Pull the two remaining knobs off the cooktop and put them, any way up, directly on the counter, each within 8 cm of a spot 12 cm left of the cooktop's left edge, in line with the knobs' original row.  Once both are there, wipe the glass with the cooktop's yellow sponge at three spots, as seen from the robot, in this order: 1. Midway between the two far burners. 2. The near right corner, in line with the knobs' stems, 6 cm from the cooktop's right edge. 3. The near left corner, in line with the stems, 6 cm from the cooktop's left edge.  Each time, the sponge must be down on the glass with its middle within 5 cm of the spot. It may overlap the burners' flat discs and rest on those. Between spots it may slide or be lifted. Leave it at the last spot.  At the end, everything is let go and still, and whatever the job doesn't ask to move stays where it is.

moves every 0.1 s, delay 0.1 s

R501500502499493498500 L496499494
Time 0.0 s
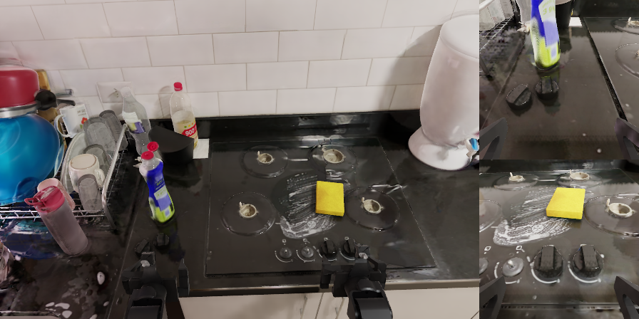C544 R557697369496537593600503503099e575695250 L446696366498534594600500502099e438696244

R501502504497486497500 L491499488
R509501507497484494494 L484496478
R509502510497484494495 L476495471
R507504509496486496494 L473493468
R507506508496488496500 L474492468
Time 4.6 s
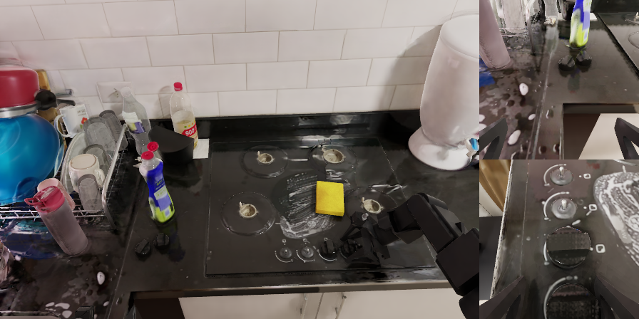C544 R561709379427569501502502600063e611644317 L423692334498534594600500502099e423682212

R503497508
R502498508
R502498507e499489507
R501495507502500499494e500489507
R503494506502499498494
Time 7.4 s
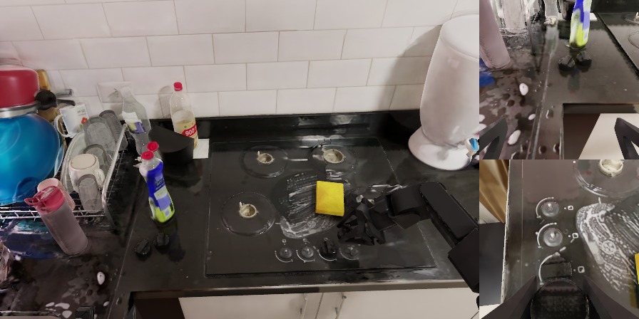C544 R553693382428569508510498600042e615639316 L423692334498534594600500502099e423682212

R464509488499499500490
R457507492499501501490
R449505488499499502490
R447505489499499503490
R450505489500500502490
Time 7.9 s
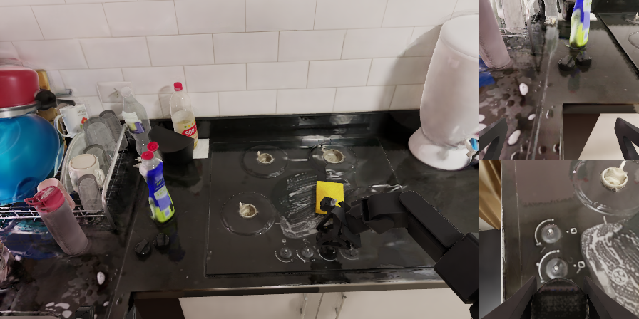C544 R538695380430571511515498599042e612644316 L423692334498534594600500502099e423682212

R451505489499500502490
R463503488499498503490
R463503490499499503490
R461505493499502501490
R452505490499501502490
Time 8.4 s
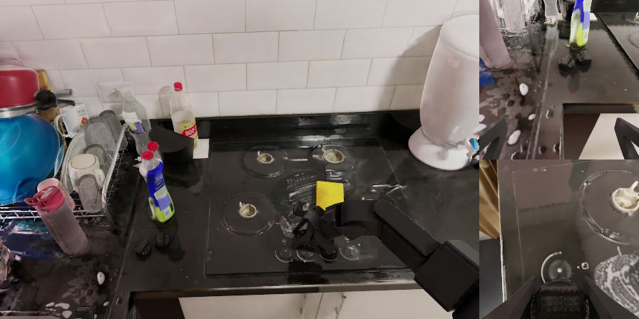C544 R525697380432571516521498598042e607649317 L423692334498534594600500502099e423682212

R457502487499498504490
R462502488499499503490
R463505493499502501490
R455505490499501502490
R459502488500498502490
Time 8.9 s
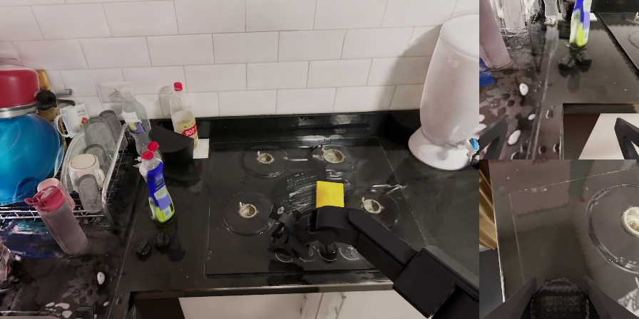C544 R508698378431570519525499597042e599655319 L423692334498534594600500502099e423682212

R461502488500498502490
R463504492500502501490
R457506490499502501490e470521500
R459503486498498503490
R460500489498500504490
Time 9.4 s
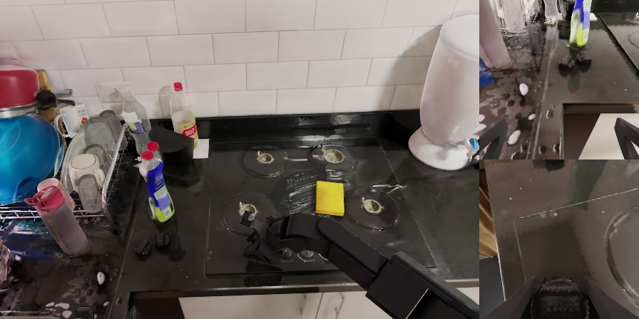C544 R492700374431570519525499597042e589661320 L423692334498534594600500502099e423682212

R465500497500503502490
R458503494500503501490
R463503489
R464504488498500502490
R466507493498502501490
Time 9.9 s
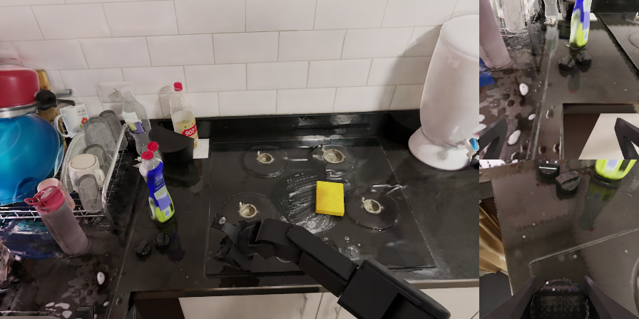C544 R478699374432569524531498595042e577665322 L423692334498534594600500502099e423682212

R459509492498502501490
R465507490
R468508491498501501490
R469511496498504499490
R466512494497503500490
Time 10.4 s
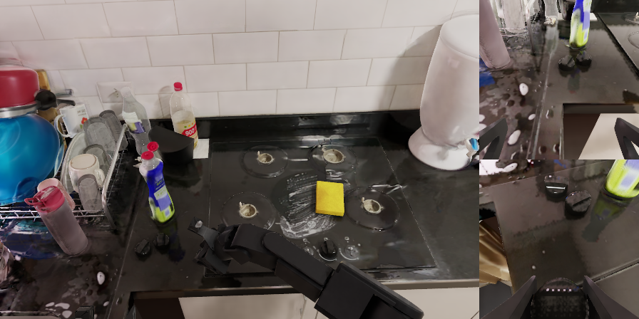C544 R466700374433569528537497593042e565667323 L423692334498534594600500502099e423682212

R456510487497501501490
R462513491498502500490
R474514493
R480517494
R483519496
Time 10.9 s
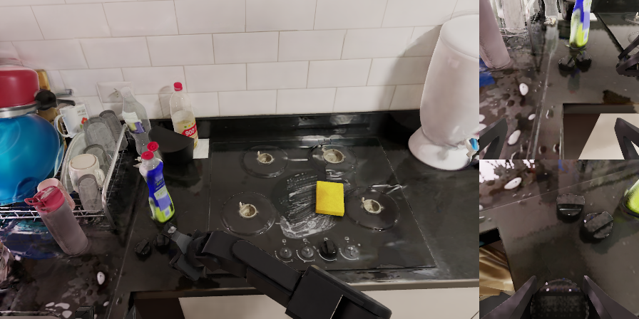C544 R451702371433568529537498593042e553668323 L423692334498534594600500502099e423682212

R484521496497501499490
R486513494
R490512495
R492513496
R491514496
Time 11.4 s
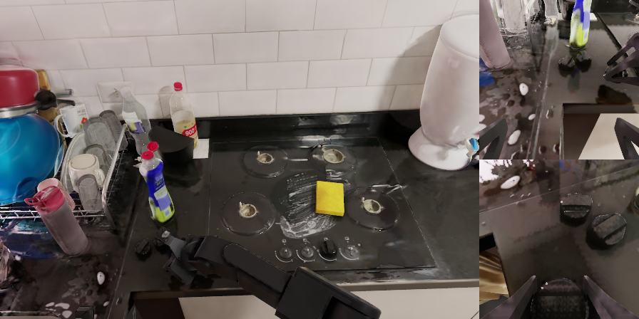C544 R447708371433569529539499592042e549668323 L423692334498534594600500502099e423682212

R490513495
R491512494
R493513494e494497503
R494513494e495496503
R497509497
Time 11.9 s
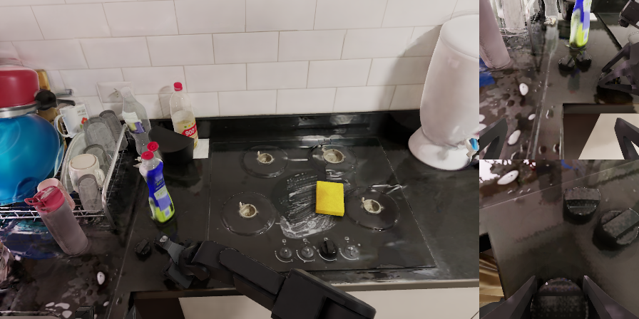C544 R445713368433570527538501593042e547668323 L423692334498534594600500502099e423682212

R498501504501501500529
R499500504500501500529
R499500503500501499526
R498499503500500499507
R497499502
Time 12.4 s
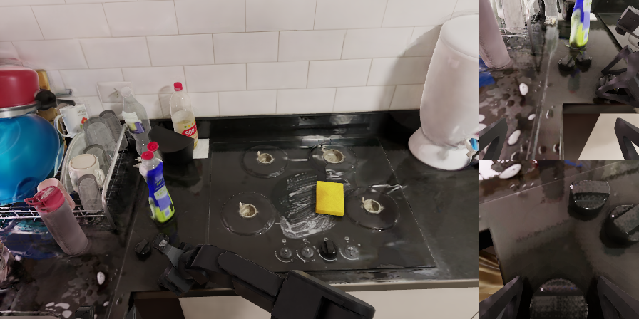C544 R445714369433569528539500592068e546667323 L423692334498534594600500502099e423682212

R498498503
R497497501
R497498500
R498499499
hold
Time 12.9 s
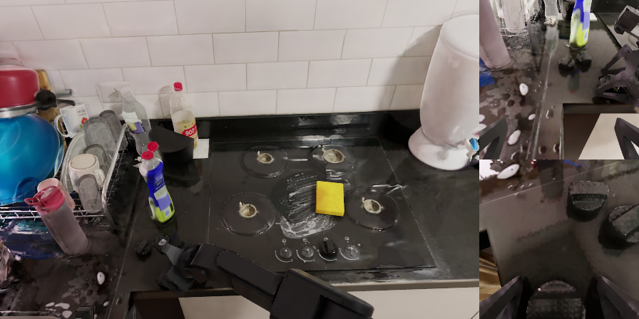C544 R444713370433569528539500592069e546667323 L423692334498534594600500502099e423682212

hold
R503493498
R507486497
R513473493
R521468491501499503500
R531473492501497503500
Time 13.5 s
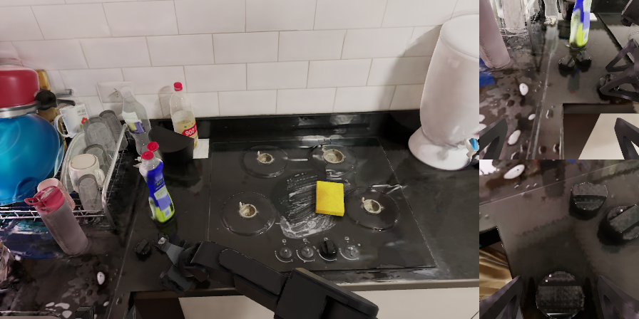C544 R449707368435571527538499593069e552667323 L423692334498534594600500502099e423682212

R534482491501496503500
R534488492500496502500
R536493495499496502500
R536497498500497502500
R540499502500498501500
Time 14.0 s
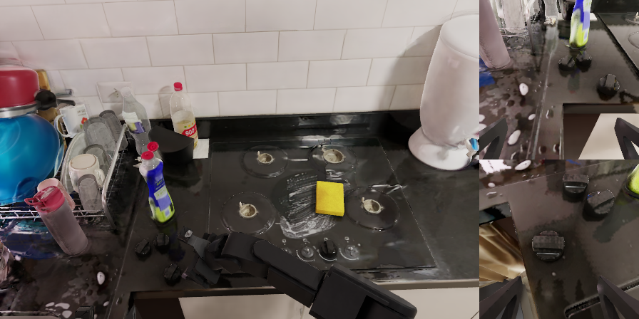C544 R465701367432570523531499595069e568666323 L423692334498534594600500502099e423682212

R527499501
R526498501500498501500
R529496501500496502500
R539496505501497501500
R534497510
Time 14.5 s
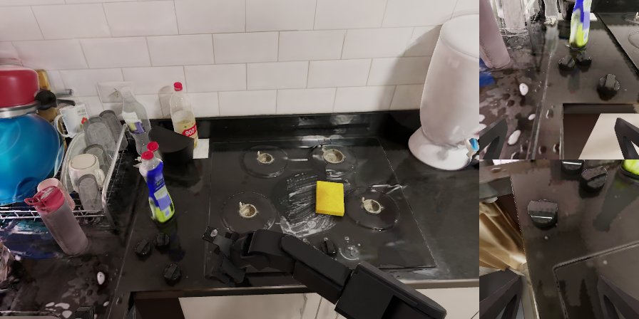C544 R480703368431570517525501597069e580664322 L423692334498534594600500502099e423682212

R529495507502499500500
R527494502501496502500
R536495506501497501500
R534498510
R531498509500500500500
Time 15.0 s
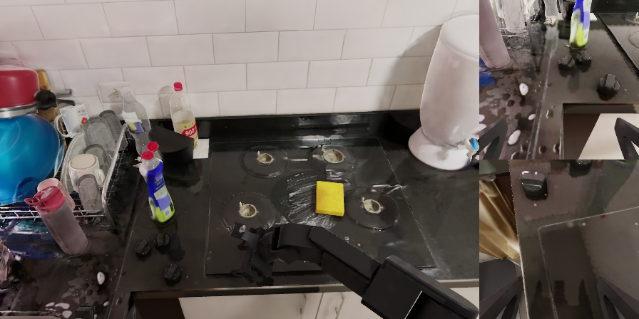C544 R495702371431570516522499598069e591659320 L423692334498534594600500502099e423682212

R531498506500497501500
R541500510500498499500
R538503512e518493493
R535502511500501499496e516495493
R532500505500498501500
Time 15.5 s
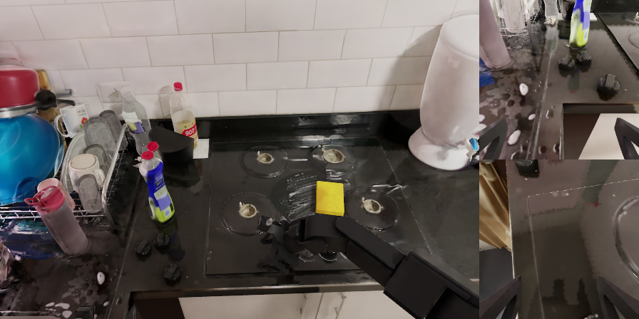C544 R507700373428569511515500599068e599654319 L423692334498534594600500502099e423682212

R542505506500498499500
R538504510
R536502511500502498500
R534500507500498500500
R541501509500498499500
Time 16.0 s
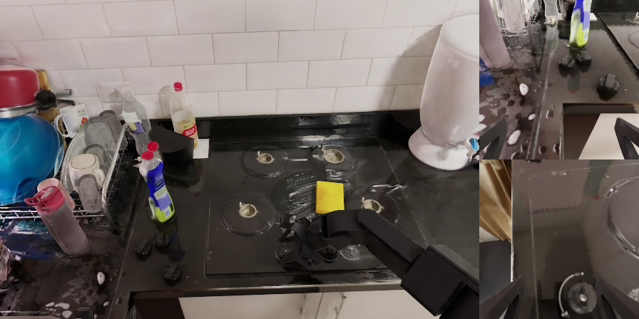C544 R519701374427568506508500600065e604650318 L423692334498534594600500502099e423682212

R537502512
R537503510500501498500
R534502505
R536501509500500499500
R531501507
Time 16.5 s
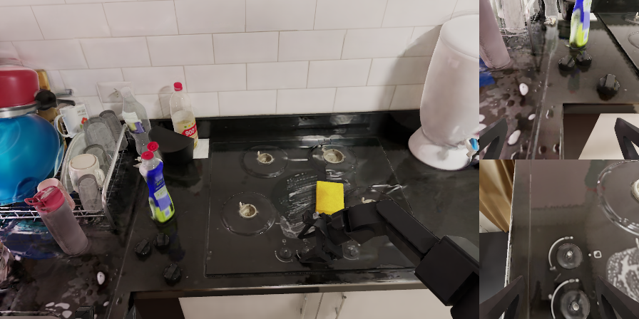C544 R535702377428569503504500600065e608646319 L423692334498534594600500502099e423682212

R525500507500501499500
R520499504
R521499506
R520499505500501499500
R518500503
